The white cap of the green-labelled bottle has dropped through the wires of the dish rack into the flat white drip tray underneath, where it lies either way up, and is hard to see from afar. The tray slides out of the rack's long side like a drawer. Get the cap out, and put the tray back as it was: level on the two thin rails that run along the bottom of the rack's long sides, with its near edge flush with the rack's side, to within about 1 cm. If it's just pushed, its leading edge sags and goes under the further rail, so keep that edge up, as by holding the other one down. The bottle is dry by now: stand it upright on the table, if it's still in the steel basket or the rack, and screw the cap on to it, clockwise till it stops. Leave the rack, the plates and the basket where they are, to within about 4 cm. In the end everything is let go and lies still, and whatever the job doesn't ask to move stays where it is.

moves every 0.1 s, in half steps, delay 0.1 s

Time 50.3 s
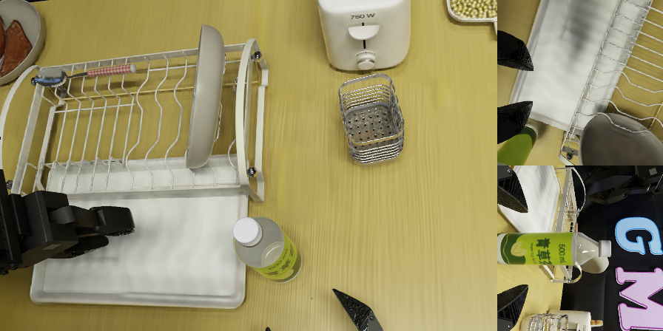C564 R471653268453500588588500547092e529596167 L417637286515597520593479530040e327549264

L477526488502486496500
L485518491502490496500
L485518487502490496500
L483520489504488496500
L479526483502486496500
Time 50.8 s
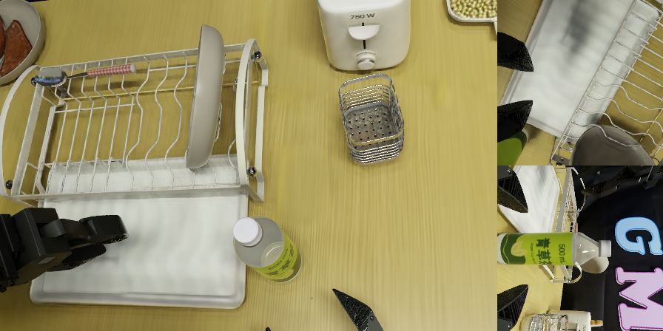C564 R471653268453500588588500547092e529596167 L412642285516595525588474539039e323552258

L479526483502486494500
L481524483502486494500
L485518485500490498500
L487518485502490496492
L487520487504486494492e492522474
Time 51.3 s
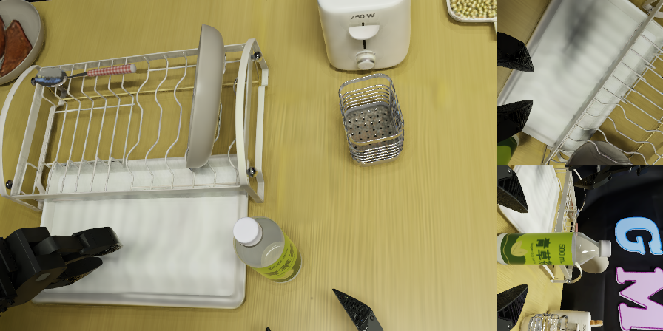C564 R471653268453500588588500547092e529596167 L409646283518593531582469547037e321555253

L481526479502484494494
L483526481504484494500
L483524485504486496500
L487526479502486496500
L491524481504484494500
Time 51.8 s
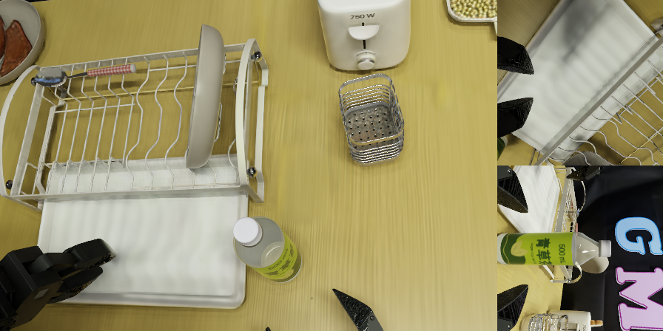C564 R471653268453500588588500547092e529596167 L404651281518591537573462557032e320560248

L492528474503482492500
L492528474504484494500
L494526472504482494492
L498526472505480492492
L500528468503480492494e514554477
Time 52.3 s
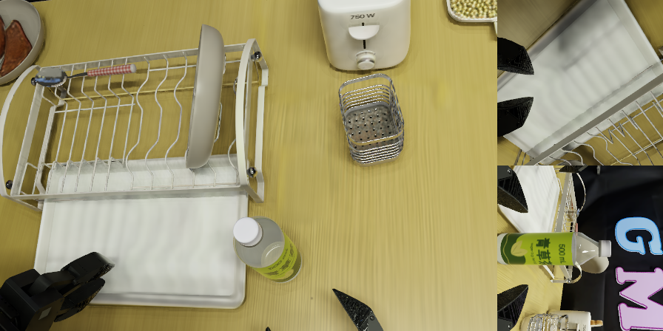C564 R471653268453500588588500547092e529596167 L402657277517587546560453565026e322569247

L500522472502486494500e508542471
L498520476504484494495
L499518478507482491495
L500522472505482492500
L500518476502484494500e507536453
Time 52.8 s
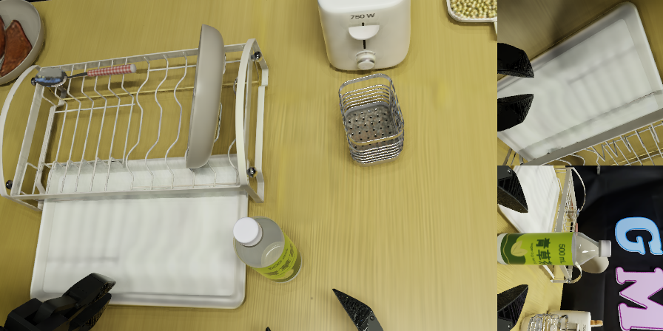C564 R471653268453500588588500547092e529596167 L401661272515583553546446571021e326579241

L503516480501484492500e504534446
L497516484505482492500
L497516482506482494500
L501516484504484494500
L501512486502488496500e505518452
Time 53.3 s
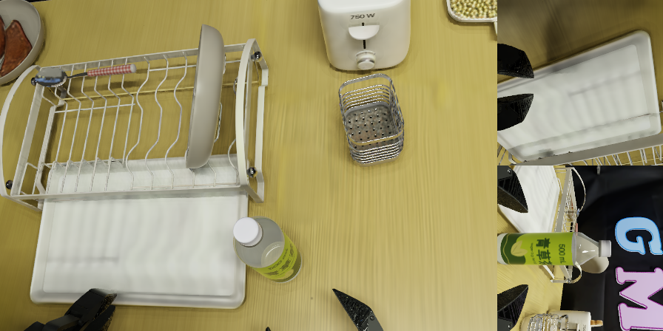C564 R471653268453500588588500547092e529596167 L401665268513580559532441574020e328587231

L499510490502488496500e505516450
L499512492504486494500
L501512492504486494500
L502510494502488496500
L502510494502490496500e507510451
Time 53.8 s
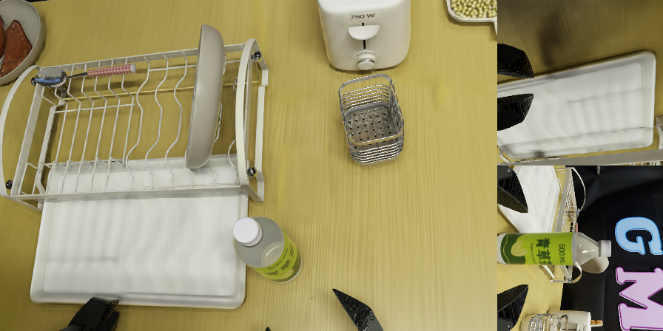C564 R471653268453500588588500547092e529596167 L401667267509578562522438575020e330591221

L502508496504490496500e506506443
L495510492502490498500
L500508496502490496500
L502508496502490496500
L504508496504488496500e514508445
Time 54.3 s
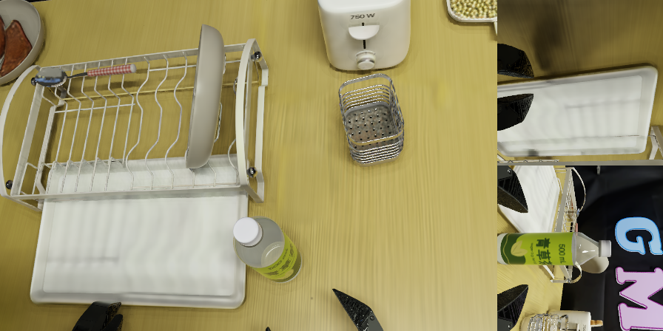C564 R471653268453500588588500547092e529596167 L401669266507576565514435574020e332593212

L504508496504488496500e516506437
L497512492502488496500
L498508496504488496500
L502510496502488496500
L502506496500492496500e513500461
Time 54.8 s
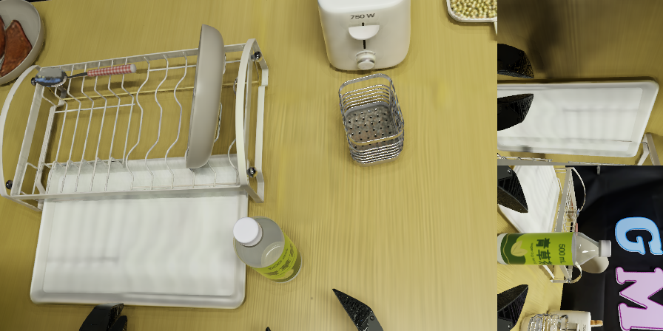C564 R471653268453500588588500547092e529596167 L402671265504573568505432573020e335594202

Le506496472
L494502496
hold
hold
hold
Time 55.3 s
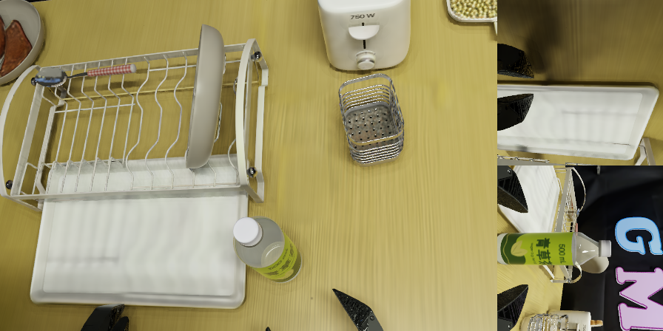C564 R471653268453500588588500547092e529596167 L402671265503573568503432573020e337594199

L503514510
L504524524496500500500
L503514546
L502502558e512512505
L502502558e514512499
L496502558
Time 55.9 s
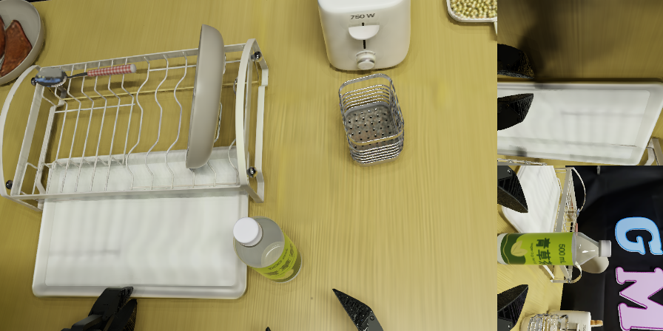C564 R471653268453500588588500547092e529596167 L403674275504574567503433574020e339596202

L498502560
L500502560
L500502556e513514515
L500500500
L500500500
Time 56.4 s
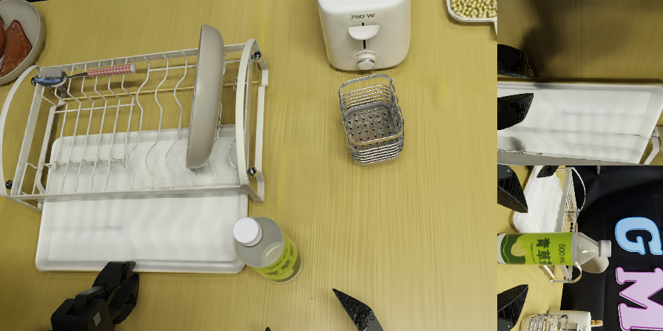C564 R471653268453500588588500547092e529596167 L403673279503575566503434575019e340598203

L505500520
L505496512
hold
hold
hold
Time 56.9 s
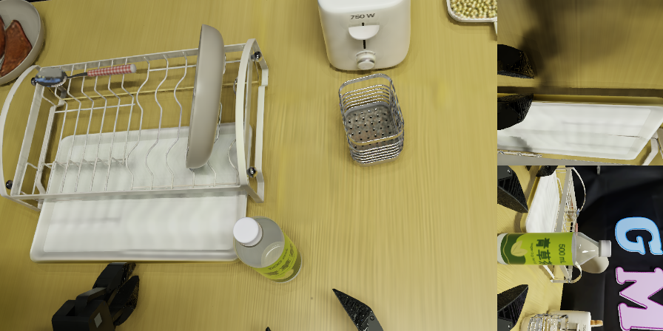C564 R471653268453500588588500547092e529596167 L404673281503575567503433574019e340598204

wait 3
L498488500504502500500
L498478500506502500500
L494476500
L492478501e495492484
L494486506e501496482
L497496510
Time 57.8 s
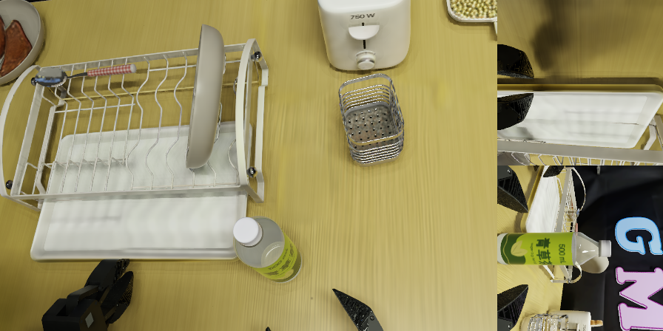C564 R471653268453500588588500547092e529596167 L403668282504573569504431572019e339597203

L499504512
L499508512
L499506508
L499504508
L499506508e507502487
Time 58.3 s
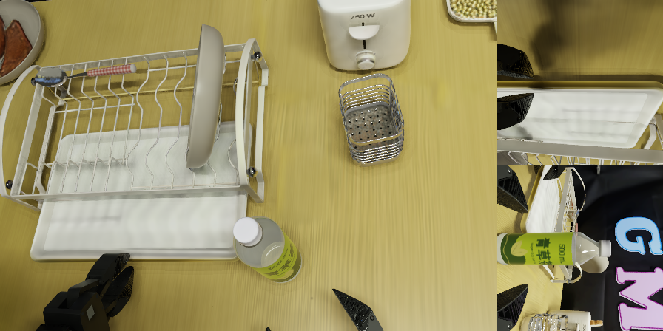C564 R471653268453500588588500547092e529596167 L403669284504573568504431573019e340598202

L499508510e509504487
L496510504
L498510504
L500506504
L498502504500498500481
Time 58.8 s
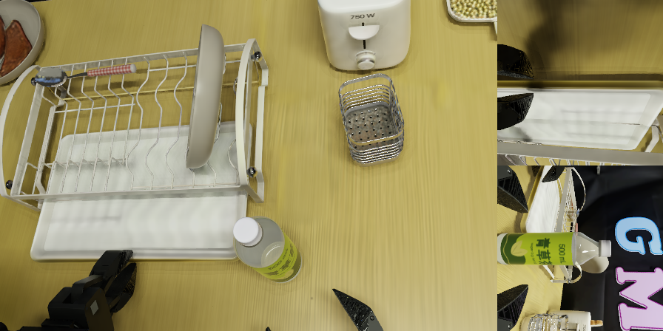C564 R471653268453500588588500547092e529596167 L403671286504573569504431573019e341598201

L498502502500498500481
L498502500500500500487
L498500500500500500492
L498500500500500500492
L498500498500500500492
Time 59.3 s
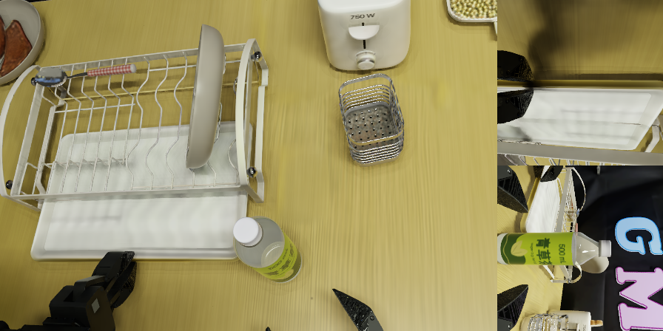C564 R471653268453500588588500547092e529596167 L403671286504572569504431572009e341599201

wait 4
L499504514502500500492
L500506528506500500492
L501506538510500499492
L503504540510500499492
L503502542508498499492
L503502542508498499492
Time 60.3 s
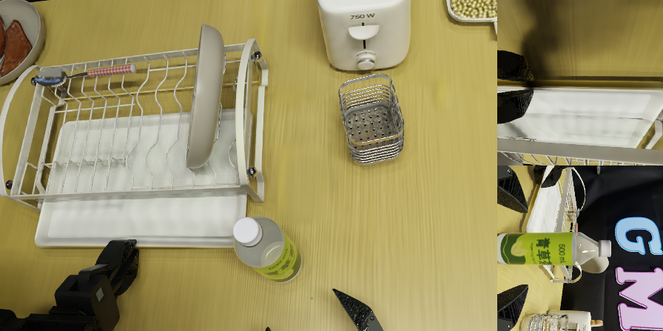C564 R471653268453500588588500547092e529596167 L403673294504569573503427568009e342600203

L502500528506500500492
L502500524
L504500524
L502500524
L503502518
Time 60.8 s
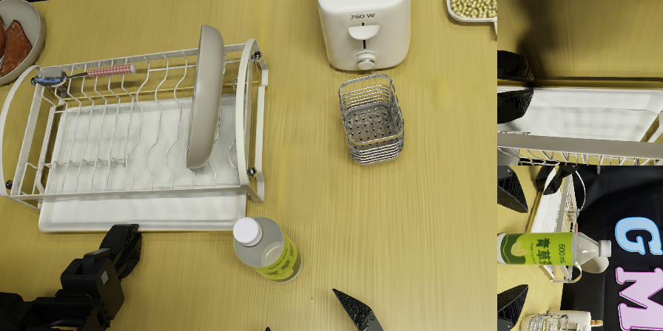C564 R471653268453500588588500547092e529596167 L404673299504567574503426567009e344601205

L503502516e510506497
L503504514e510506497
L501506508
L501506508
L501508510
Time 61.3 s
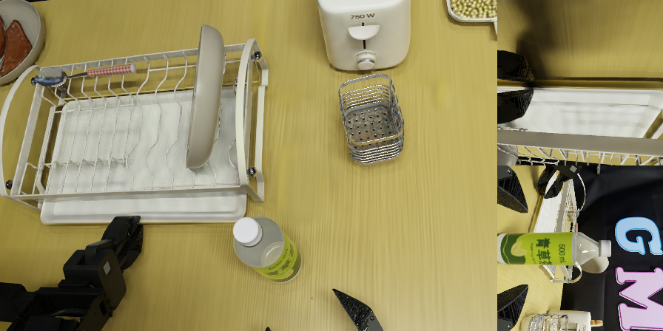C564 R471653268453500588588500547092e529596167 L404673303504566575503425566009e345602205

L500508506
L502508500
L502508498
L502508498
L502508496
L502508496
L500506496
L500506496
L502506496
L502506496
L500506496
L500506496
L500506496
L500506496
L500508496
L500510498
L500510498
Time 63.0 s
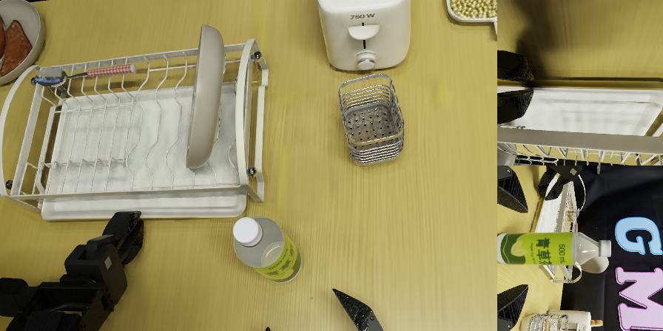C564 R471653268453500588588500547092e529596167 L404673304504565575503424565009e346603206

L500510496
L500510494
L500510494
L500510494
L500510494
L500510494
L500510494
L500510494
L500510494
L500510494
L500510494
L500510494
L500508500
L501506508
L501506514
L501506514
L501506510
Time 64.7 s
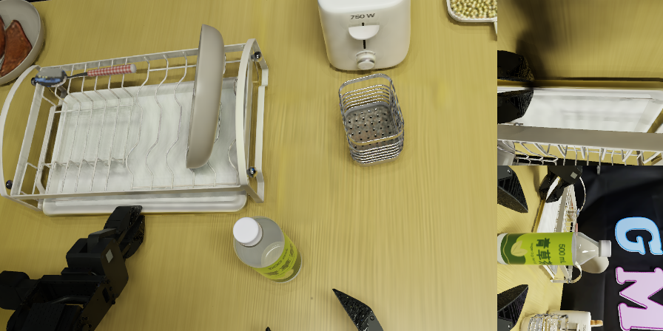C564 R471653268453500588588500547092e529596167 L404673307504566575503425566009e346603208

L500504506
L500500500
L500500500
hold
hold
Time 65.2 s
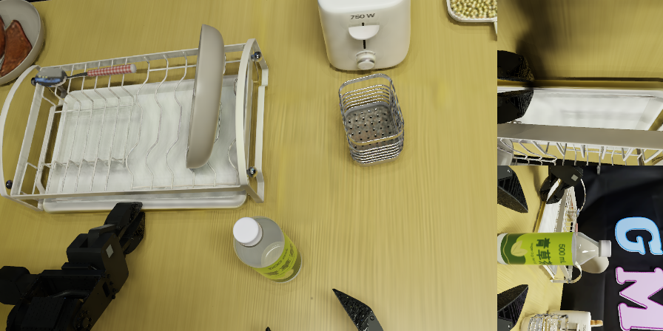C564 R471653268453500588588500547092e529596167 L404673308504566575503425566009e346604209

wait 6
L500500502
L500498506500498502492
L501498508
L501498512
L501498510
L501498508
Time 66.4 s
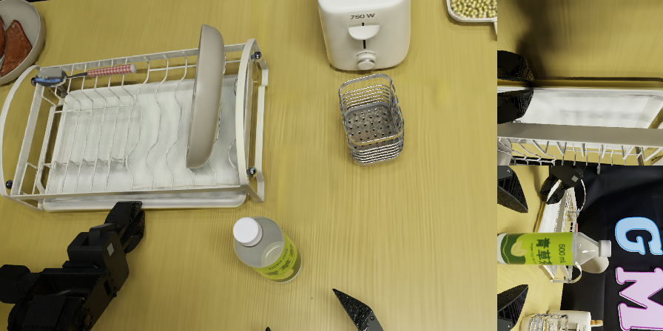C564 R471653268453500588588500547092e529596167 L404673308503567574503426567009e347604210

L500498506
L500498506
L502498504
L502498504
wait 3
L500498502500500500514
L500498502500500500512
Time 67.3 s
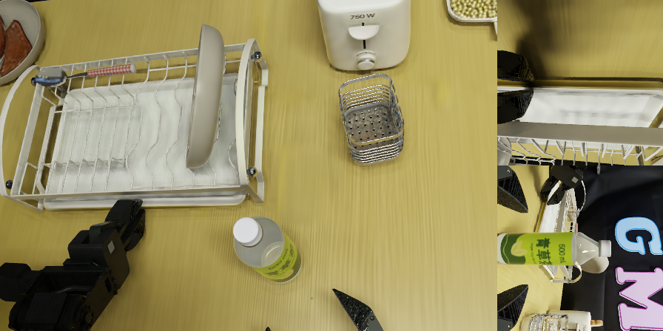C564 R471653268453500588588500547092e529596167 L404673309503567574503426567010e347604210

L500498502502500500510
hold
hold
hold
hold
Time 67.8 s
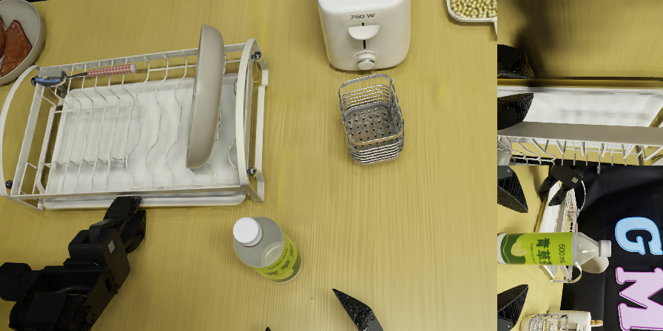C564 R471653268453500588588500547092e529596167 L404673309503566575503425566019e347604209

L499486484
L500472468
L499462454
L499456450
L498444448
L500438446
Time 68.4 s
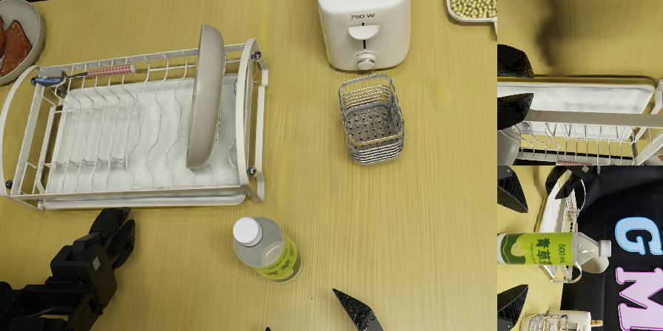C564 R471653268453500588588500547092e529596167 L403662300502566575503425566019e344601206

L502462464
L503490484e495492482
L498502496e499496488
hold
hold
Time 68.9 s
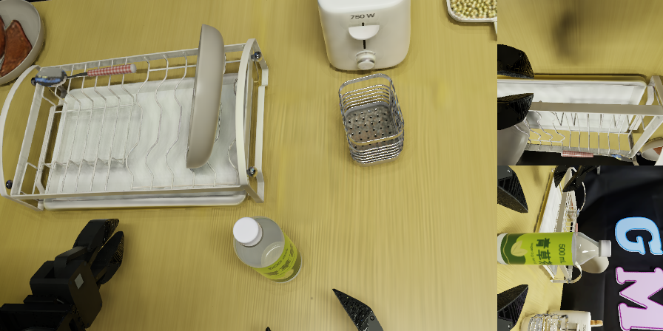C564 R471653268453500588588500547092e529596167 L404657296503566575503425566019e342599203

hold
hold
hold
hold
hold
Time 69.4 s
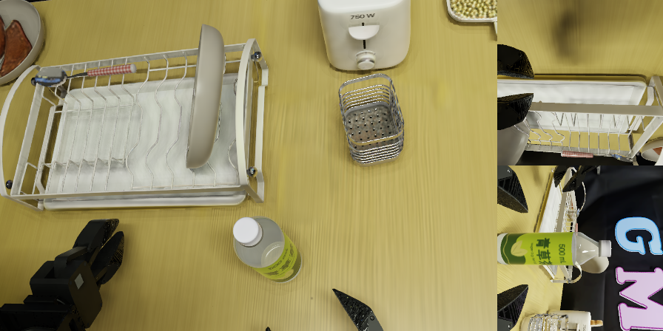C564 R471653268453500588588500547092e529596167 L404657295503566575503425566019e342599203

hold
hold
hold
hold
hold
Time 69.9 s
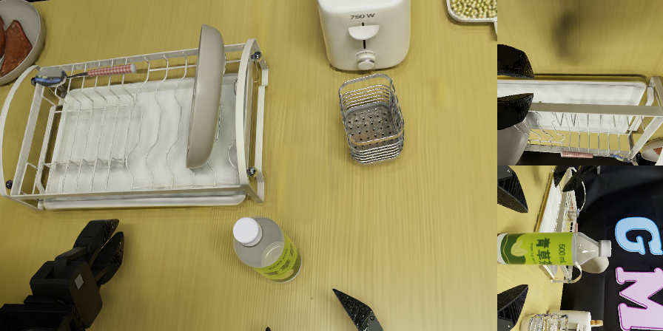C564 R471653268453500588588500547092e529596167 L404658295503566575503425566019e342599203

hold
hold
hold
hold
hold
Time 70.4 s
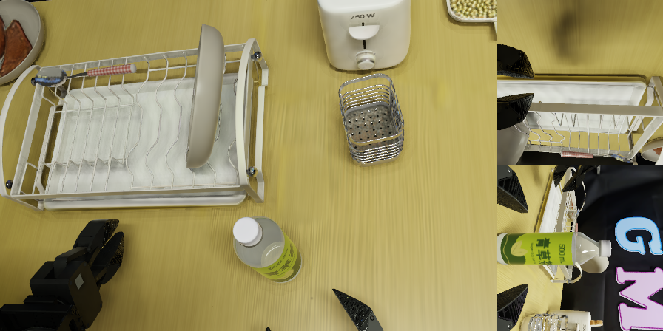C564 R471653268453500588588500547092e529596167 L404658295503566575503425566019e342599203

done
